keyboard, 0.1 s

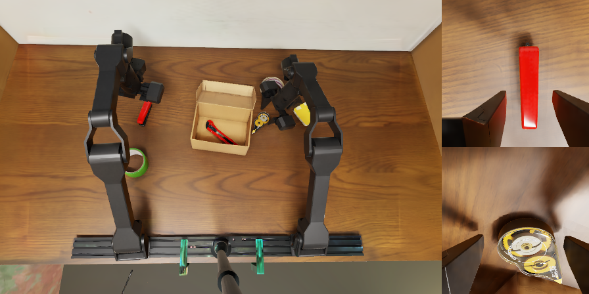R 206 874 429, -33 94 -11, 34 0 -94, 63. L -240 797 448, 2 100 9, 98 0 -22, 36. Camera 895, 4 94 33, 100 -4 0

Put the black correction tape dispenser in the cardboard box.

R> r1 z2 L> z2
